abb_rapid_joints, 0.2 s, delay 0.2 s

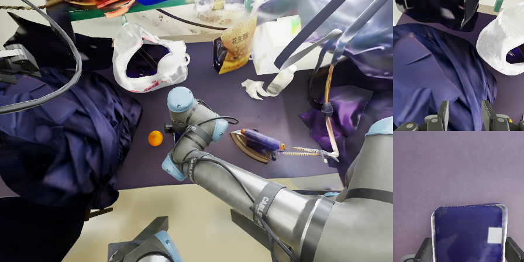R joints -40 -120 -101 -49 92 52, 491 77 8, 0 0 -100, -3 -100 0, 84. L joints -63 -77 -95 -75 86 11, 508 395 434, 41 11 -91, 26 -97 0, 43. Camera 255 68 745, 31 -7 -95, -10 -99 4
T_ROB_R: MoveAbsJ [-39.9,-120.3,-101.0,-48.7,91.5,51.6], vmax, fine, tool0;
T_ROB_R: g_MoveTo 83.7;
T_ROB_L: MoveAbsJ [-62.7,-77.3,-94.7,-74.7,85.9,11.3], vmax, fine, tool0;
T_ROB_L: g_MoveTo 42.7;

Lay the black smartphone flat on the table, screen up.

T_ROB_R: MoveAbsJ [-40.0,-120.7,-100.6,-49.1,91.7,51.5], vmax, fine, tool0;
T_ROB_R: g_MoveTo 87.6;
T_ROB_L: g_MoveTo 41.8;
